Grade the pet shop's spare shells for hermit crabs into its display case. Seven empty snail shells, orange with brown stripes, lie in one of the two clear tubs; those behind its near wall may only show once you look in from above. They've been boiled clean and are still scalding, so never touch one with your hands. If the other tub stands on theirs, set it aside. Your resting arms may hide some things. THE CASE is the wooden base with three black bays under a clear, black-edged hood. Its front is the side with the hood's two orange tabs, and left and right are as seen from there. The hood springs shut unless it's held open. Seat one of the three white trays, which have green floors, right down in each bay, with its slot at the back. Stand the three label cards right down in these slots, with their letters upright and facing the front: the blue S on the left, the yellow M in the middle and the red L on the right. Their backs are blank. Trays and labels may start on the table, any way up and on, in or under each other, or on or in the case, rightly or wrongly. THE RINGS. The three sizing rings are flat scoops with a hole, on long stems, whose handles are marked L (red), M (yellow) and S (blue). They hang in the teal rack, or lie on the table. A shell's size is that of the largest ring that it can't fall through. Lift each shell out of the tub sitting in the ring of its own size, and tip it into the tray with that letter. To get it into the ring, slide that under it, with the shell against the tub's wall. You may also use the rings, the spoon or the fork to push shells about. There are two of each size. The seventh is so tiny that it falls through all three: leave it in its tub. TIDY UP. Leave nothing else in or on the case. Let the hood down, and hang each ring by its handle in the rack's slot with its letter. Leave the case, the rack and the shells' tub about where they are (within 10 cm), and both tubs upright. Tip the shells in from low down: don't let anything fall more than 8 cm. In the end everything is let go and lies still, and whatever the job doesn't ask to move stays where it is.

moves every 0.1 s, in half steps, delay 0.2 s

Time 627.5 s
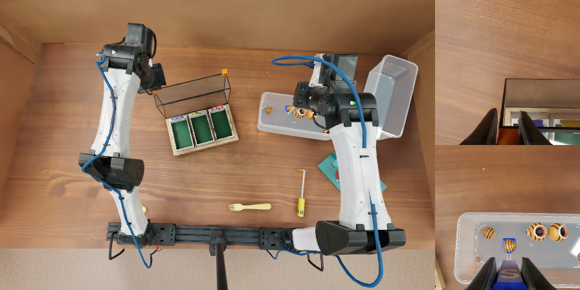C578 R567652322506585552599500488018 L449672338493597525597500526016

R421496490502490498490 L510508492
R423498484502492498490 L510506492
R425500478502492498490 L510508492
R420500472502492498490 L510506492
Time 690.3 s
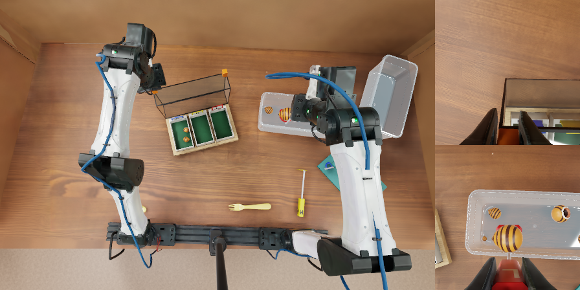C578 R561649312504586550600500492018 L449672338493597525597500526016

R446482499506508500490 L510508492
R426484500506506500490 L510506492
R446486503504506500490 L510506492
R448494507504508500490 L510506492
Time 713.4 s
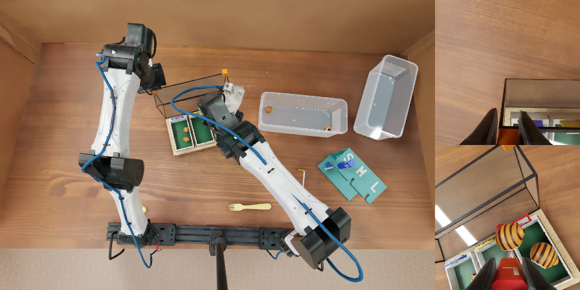C578 R505666316490575565593530479018 L450672338493597525597500526016

R531538478502526542490 L510506492
R531542478500524544490 L510506492
R535548476496522544490 L510506492
R535552474494520544490 L510506492
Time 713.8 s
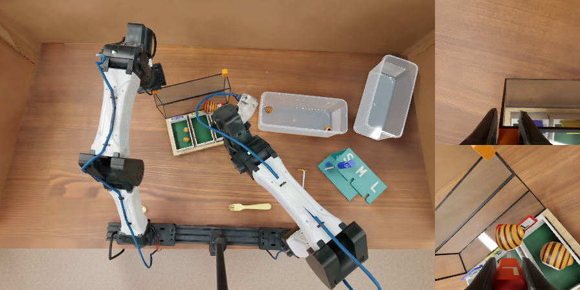C578 R509668314483566573580552471018 L450672338493597525597500526016

R535558472492518544490 L510506492
R535564472492516544490 L510506492
R533570472492514544490 L510506492
R533576470492512544490 L510506492
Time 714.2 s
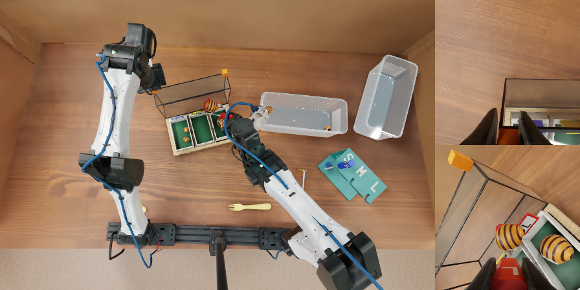C578 R514671311476557578561572467018 L450672338493597525597500526016

R532580468492508544490 L508506492
R530584468490506545490 L510506492
R528586469490502545490 L510506492
R527586471490502541490 L510508492
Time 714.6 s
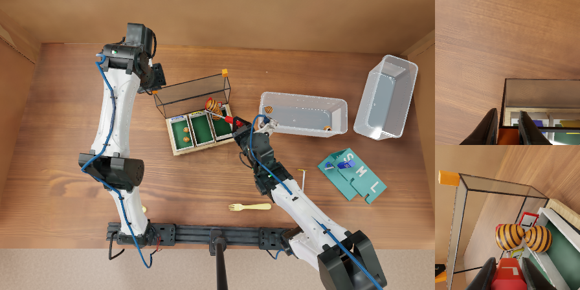C578 R520677309467544584537587469018 L450672338493597525597500526016

R519578477485500529490 L510506492
R513576479485498523490 L510506492
R511574479487498521490 L510506492
R511576479487498519490 L510506492
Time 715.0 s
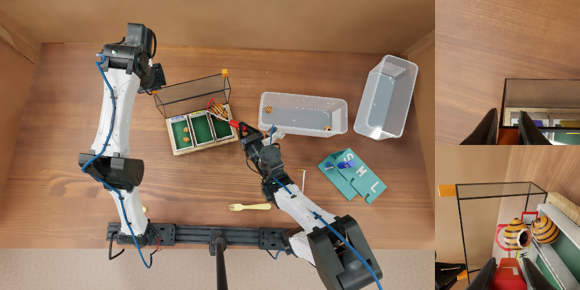C578 R523683307460531586514595473018 L450672338493597525597500526016

R511572479485498515490 L510506492
R509566482484498509490 L510506492
R507564482484498507490 L510508492
R509564482484498507490 L510506492
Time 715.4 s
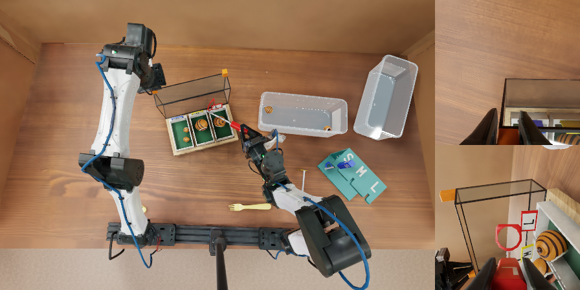C578 R525686306458524587504597476018 L450672338493597525597500526016

R509566482484496509490 L510506492
R509566482486496509490 L508506492
R507562482484498505490 L510506492
R505554484482498499490 L510506492
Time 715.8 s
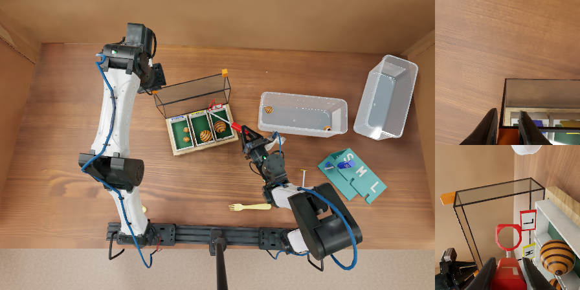C578 R525688306456519588496597477018 L450672338493597525597500526016

R505550484484498495490 L510506492
R505548486484498495490 L510506492
R505548486484498495490 L510506492
R505548486484498495490 L510506492
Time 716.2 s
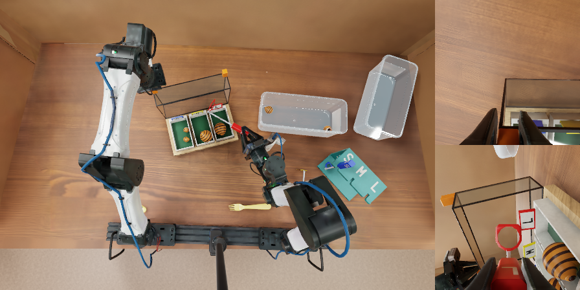C578 R526690306455517588493597477018 L450672338493597525597500526016

R505546486486498493490 L510506492
R505544486488498493490 L508506492
R503532490492498494490 L508506492
L510506492
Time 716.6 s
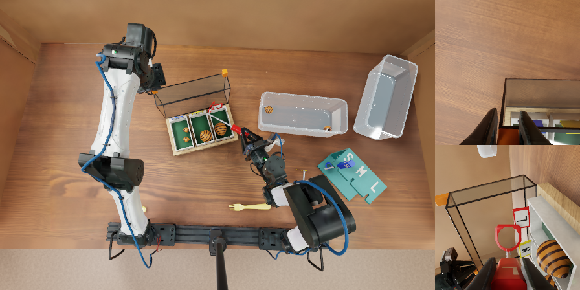C578 R526693304454522586494596472018 L450672338493597525597500526016

L510506492
L510506492
L510506492
R497478512506500496490 L510506492
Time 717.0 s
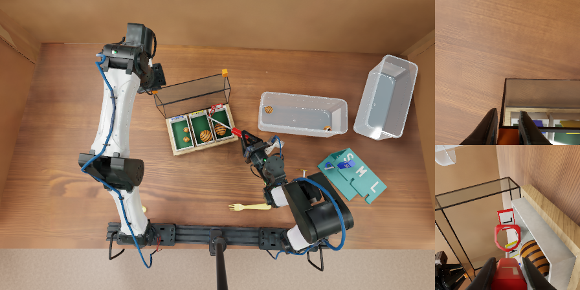C578 R526696303455525586495595470018 L450672338493597525597500526016

R493460520508500496490 L510506492
R489428523509500488490 L510506492
R487404521511498481490 L510508492
R489392517515498471490 L510506492
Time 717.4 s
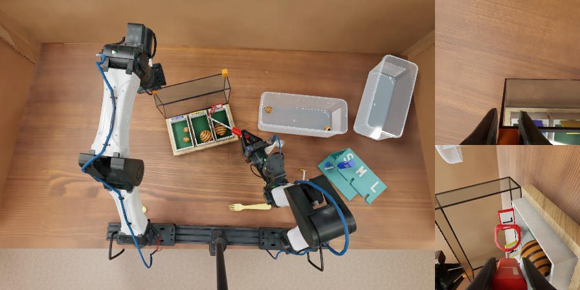C578 R526695304455527585498595469018 L450672338493597525597500526016

R485384513518494467490 L510506492
R473366521524490465490 L508506492
R467350530528488465490 L510506492
R473354523526488465490 L510506492
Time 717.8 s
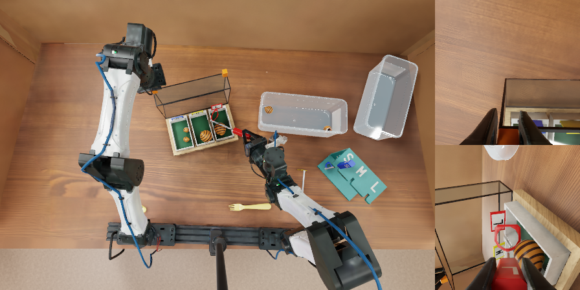C578 R527689303460545580521589460018 L450672338493597525597500526016

R485360513524490465490 L510506492
R512372495520496467490 L508506492
R531376482519500471490 L510506492
R547388474517506479490 L510506492
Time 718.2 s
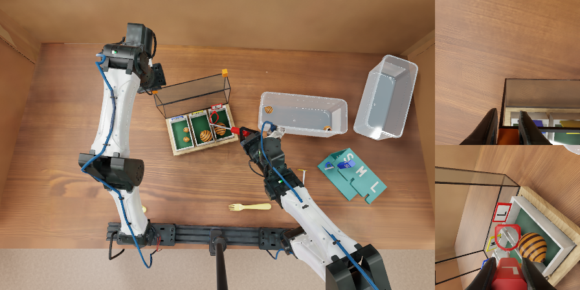C578 R525681301466557574546579460017 L450672338493597525597500526016

R554410463513506483490 L510506492
R560434457505508486490 L510506492
R539450472506506494490 L510506492
R539452474506506494490 L510506492
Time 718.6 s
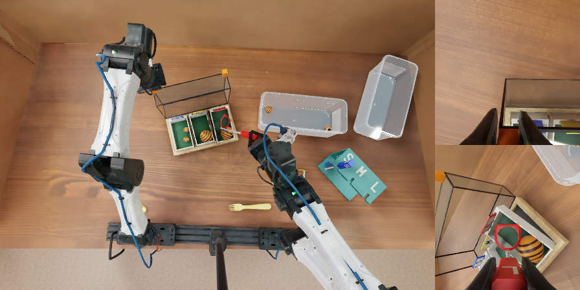C578 R534671293475562574556572459018 L450672338493597525597500526016

R551442469508508496490 L508506492
R564434461508512494490 L510506492
R545428480516510497490 L510506492
R541430480516508497490 L510506492
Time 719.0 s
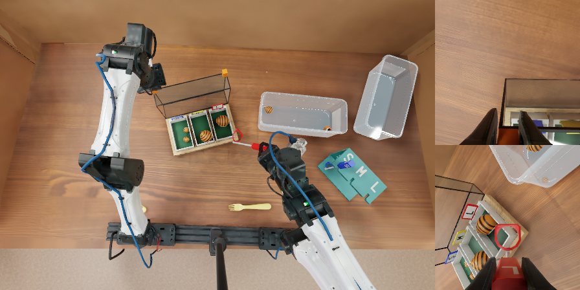C578 R541674286481570569561563452018 L450672338493597525597500526016

R551432471512510495490 L508506492
R562430463510510494490 L510506492
R543424482518508497490 L510506492
R541428482518506495490 L510506492
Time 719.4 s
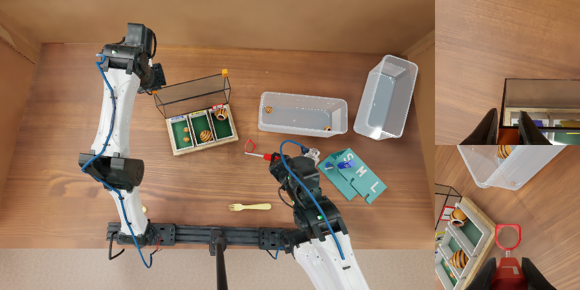C578 R550673277489576564564555446018 L450672338493597525597500526016

R547434472512506493490 L510506492
R560436461510508492490 L510506492
R541432478516504493490 L508506492
R539436478516502491490 L510506492
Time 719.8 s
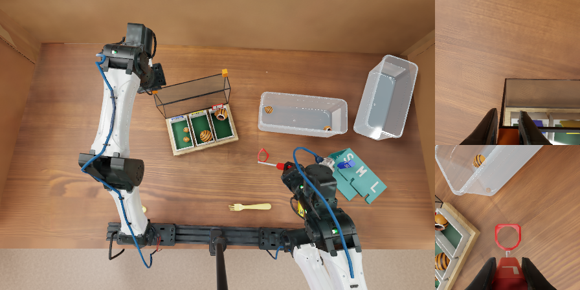C578 R560671270496580560565548441018 L450672338493597525597500526016

R547438470511504489490 L510506492
R560442459509506488490 L510506492
R543440476515502489490 L508506492
R539442476515498487490 L510506492
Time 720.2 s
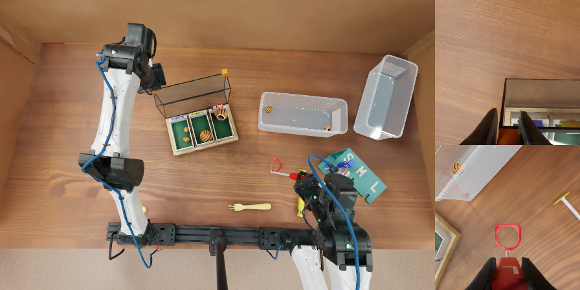C578 R569669262503583556564541435018 L450672338493597525597500526016

R544446468511498485490 L510506492
R556446459509500482490 L510508492
R541446476513496483490 L510506492
R539446476513492481490 L508506492
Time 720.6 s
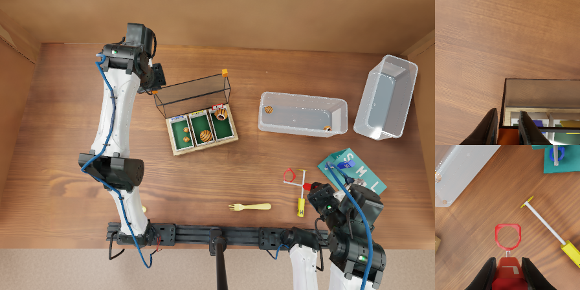C578 R578668254510586550563534430018 L450672338493597525597500526016

R546450468509494480490 L510506492
R558450461507494476490 L510506492
R543454478509490476490 L510506492
R549462487505488472490 L510506492
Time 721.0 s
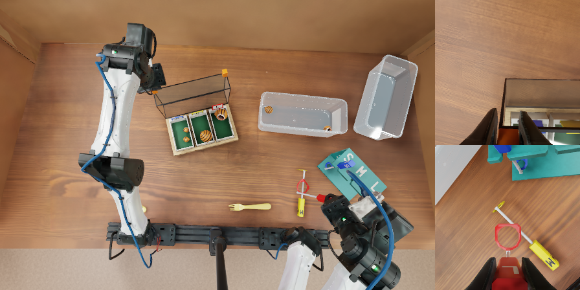C578 R587666245516587546560528425018 L450672338493597525597500526016

R560466489500490470490 L510506492
R575470482496496470490 L510506492
R586476496494498466490 L510506492
R590480505494500464490 L508506492
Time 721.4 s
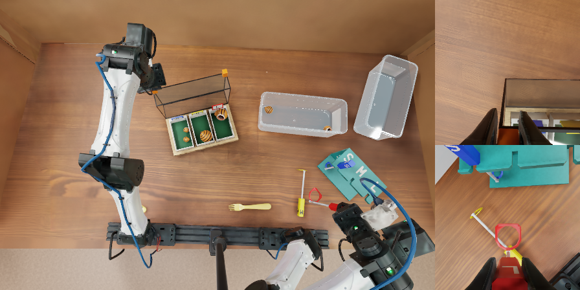C578 R595666240521588542563521425018 L450672338493597525597500526016

R586488508492506466490 L510506492
R562492501493508476490 L510506492
R550498501493510482490 L508506492
R546498508497508484490 L508506492
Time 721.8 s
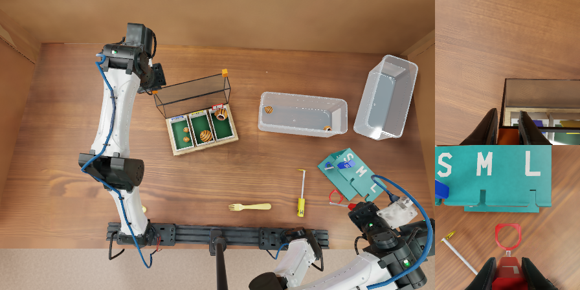C578 R608667240532587538566509425018 L450672338493597525597500526016

R545498514499508484490 L510506492
R535498512499508486490 L510506492
R529494511501508488490 L510506492
R525488511503508490490 L508506492
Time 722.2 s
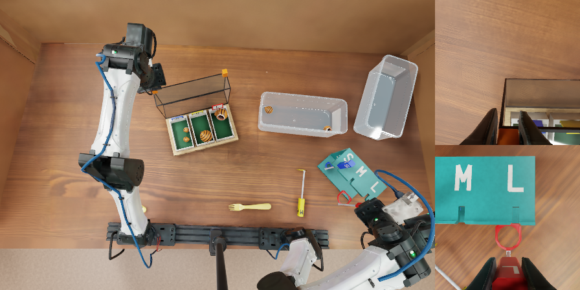C578 R615670242536587534565503424018 L450672338493597525597500526016

R523486513505508490490 L510506492
R521486515505508490490 L510506492
R521486517508508492490 L510506492
R521486515508508492490 L508506492
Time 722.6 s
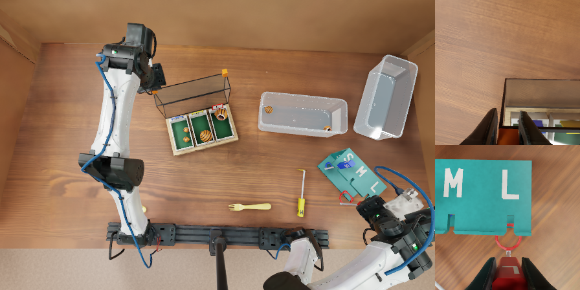C578 R618672243536587532566500425018 L450672338493597525597500526016

R517484513508508492490 L510506492
R513480511508508492490 L510506492
R510480509508508492490 L510506492
R510478507510508492490 L510506492
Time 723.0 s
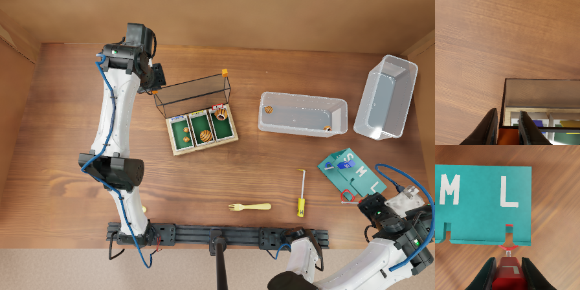C578 R620673244536588531566500425018 L450672338493597525597500526016

R510476507509508490490 L508506492
R510476507510508492490 L508506492
R504480506508508494490 L510506492
R504484504506506494490 L510506492
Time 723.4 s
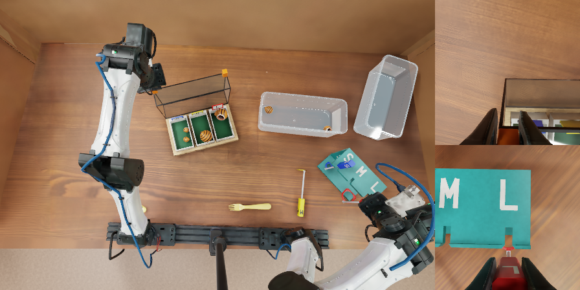C578 R621673244537587532565500424018 L450672338493597525597500526016

R504486502504504494490 L510506492
R502492500 L510506492
L510506492
L510506492
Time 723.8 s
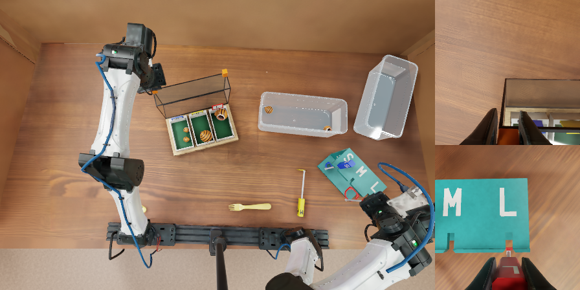C578 R621671245541585533563500422018 L450672338493597525597500526016

L508506492
L510506492
R500478498502498496490 L510508492
R498460496504498494490 L508506492
R477446489504496494490 L508506492
R459436482504494494490 L510506492
R440450495502486494490 L510506492
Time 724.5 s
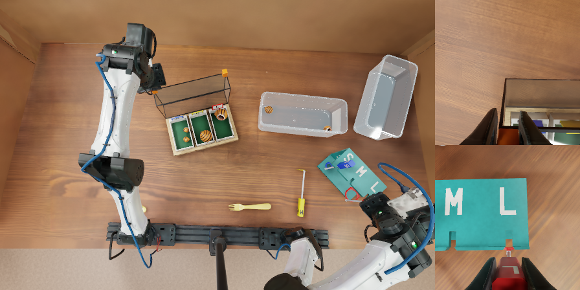C578 R620669244541585533562500422018 L450672338493597525597500526016

R430464512502480496490 L510506492
R427480520500478500490 L510506492
R427486522500480500490 L510506492
R425488522500484500490 L508506492
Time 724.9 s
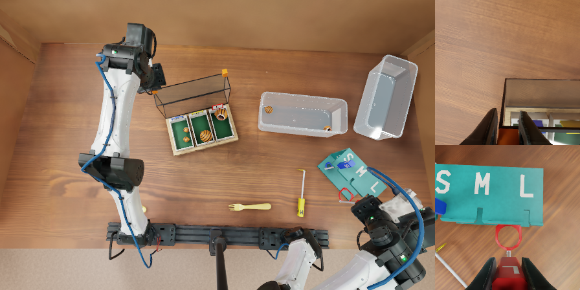C578 R607663245538584538571500429018 L450672338493597525597500526016

R423492522500486502490 L510506492
R450496511498496502490 L510506492
R454498508498498502490 L510506492
R444498511496494502490 L508506492
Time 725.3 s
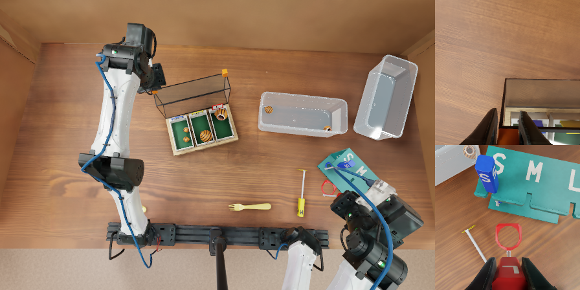C578 R595661249533583544580500440018 L450672338493597525597500526016

R429496516498490502490 L508506492
R456492510 L510506492
R461488512502502498490 L510506492
R453484516502498498490 L510506492
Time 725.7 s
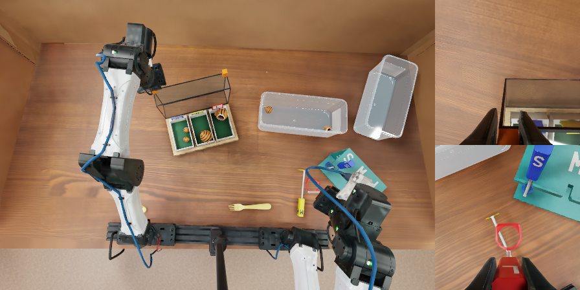C578 R581662253525585546587501452018 L450672338493597525597500526016

R437482523500492498490 L508506492
R461484518 L510506492
R461486520502502498490 L510506492
R453484522502498498490 L510506492
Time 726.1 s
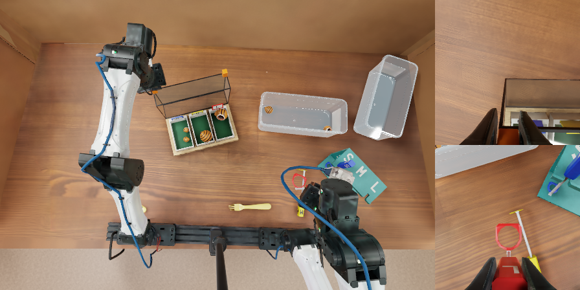C578 R572661256521585548592500460018 L450672338493597525597500526016

R437482527502490498490 L508506492
R459486520 L510506492
R457486522502496498490 L510506492
R447482527504492498490 L510506492
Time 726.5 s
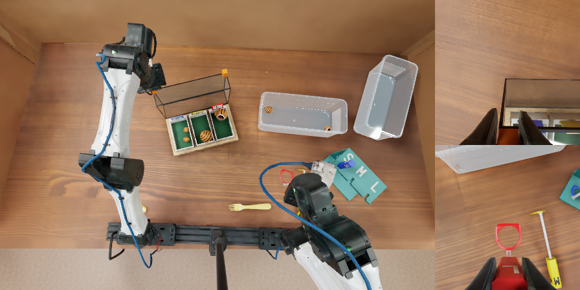C578 R561661259517585550595500468017 L450672338493597525597500526016

R430480532504486498490 L510506492
R451484527504492498490 L510506492
R451482528504492498490 L510506492
R441482531504488498490 L510506492
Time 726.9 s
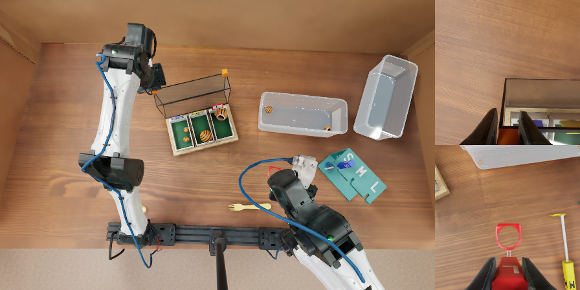C578 R551660262513586550597499476018 L450672338493597525597500526016

R426478538506484500490 L510506492
R447484527504488498490 L510506492
R447484527504488498490 L510506492
R437482531504486498490 L510506492
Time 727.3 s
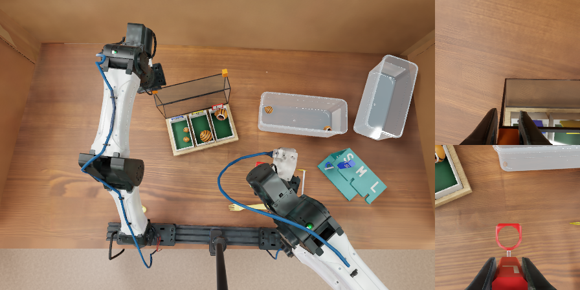C578 R540659267508586551599499485018 L450672338493597525597500526016

R424482538504480500490 L510506492
R445486527504486498490 L510506492
R445486525502482498490 L508506492
R433484527502480498490 L510506492
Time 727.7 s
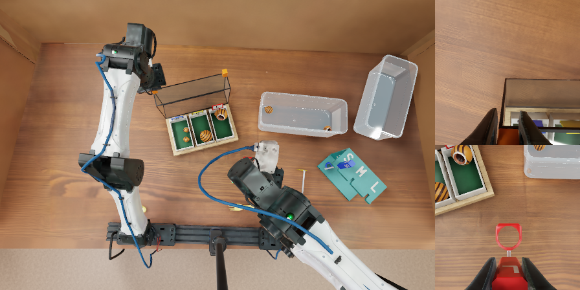C578 R529658271503585552600500494018 L450672338493597525597500526016

R418486534502474498490 L510506492
R439492525500480496490 L510506492
R439492523500478496490 L508506492
R429486528500476498490 L510506492
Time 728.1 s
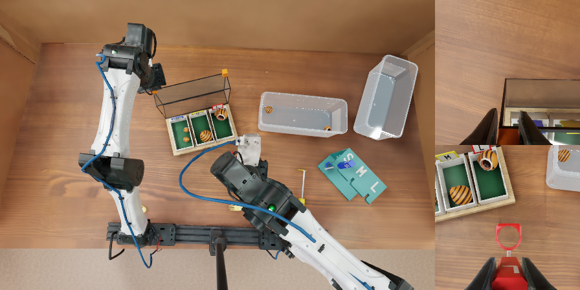C578 R519657275499585553600500502018 L450672338493597525597500526016

R414486532500472498490 L510506492
R437492523500478498490 L510506492
R439502523500478498490 L510506492
R439506525500478498490 L510506492
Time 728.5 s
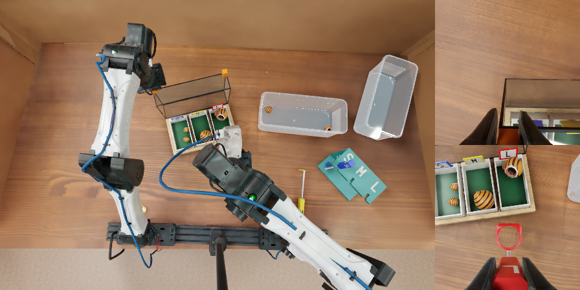C578 R507656279493585552599499514018 L450672338493597525597500526016

R439508525500480498490 L510506492
R457524518500484496490 L510506492
R471528516500488498490 L510506492
R483530511500492498490 L508506492
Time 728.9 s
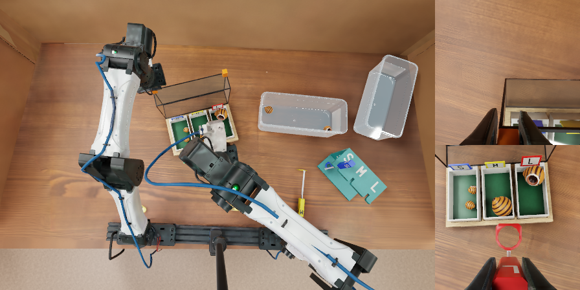C578 R499658283489585552598500521018 L450672338493597525597500526016

R490542506496492492490 L508506492
R498542502494494490490 L510506492
R498540502494494492490 L510506492
R500538502496496492490 L510506492
